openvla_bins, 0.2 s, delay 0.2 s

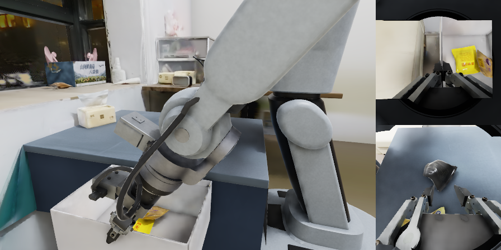R 67 -40 923, -22 87 -44, -95 -9 28, 50. L -145 214 399, -54 75 38, 28 -27 92, 3. Camera 272, 0 -96 -28

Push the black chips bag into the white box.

129 131 132 128 128 128 127 128 128 128 128 128 128 0
